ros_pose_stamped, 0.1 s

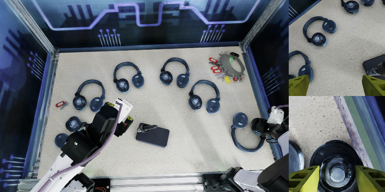R 242 -518 42, 44 -16 -88, -36 -93 -1, 44. L 270 138 235, 67 -27 -69, -56 -79 -25, 68. Camera 38 42 917, 40 0 -92, -4 -100 -1
right_pose: {position: {x: 0.2418, y: -0.5183, z: 0.0425}, orientation: {x: 0.954, y: -0.179, z: 0.238, w: 0.038}}
right_gripper: {position: 0.0435}
left_pose: {position: {x: 0.2702, y: 0.1376, z: 0.2351}, orientation: {x: 0.859, y: -0.326, z: 0.395, w: 0.005}}
left_gripper: {position: 0.0677}

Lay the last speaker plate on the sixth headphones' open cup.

right_pose: {position: {x: 0.2418, y: -0.5183, z: 0.0425}, orientation: {x: 0.954, y: -0.179, z: 0.239, w: 0.039}}
right_gripper: {position: 0.0589}
left_pose: {position: {x: 0.2702, y: 0.1375, z: 0.2352}, orientation: {x: 0.859, y: -0.326, z: 0.395, w: 0.004}}
left_gripper: {position: 0.0687}
